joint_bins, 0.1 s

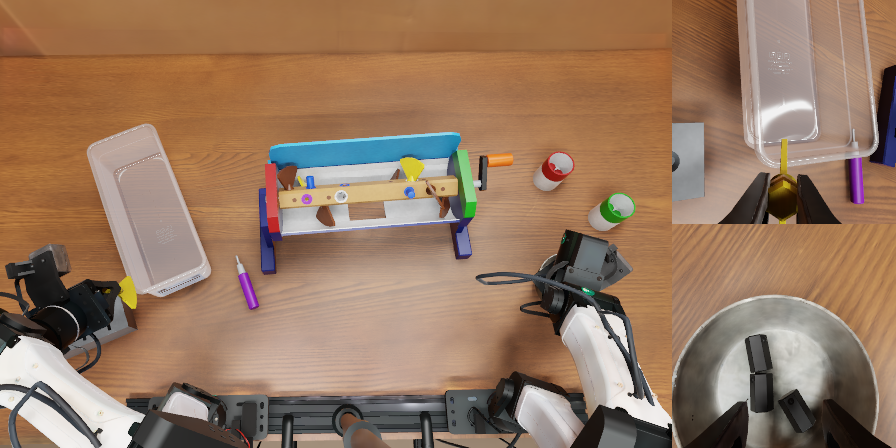R joints -19 67 25 -23 21 34, 206 -386 60, 27 -47 -84, -85 -53 2, 40. L joints 61 66 51 -63 36 32, 189 383 180, 60 -15 -79, 28 -88 38, 13. Camera 29 40 917, 33 -1 -94, -2 -100 1

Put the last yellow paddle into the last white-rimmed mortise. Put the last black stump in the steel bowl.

133 111 129 126 119 115 106 111 122 129 124 133 106 0
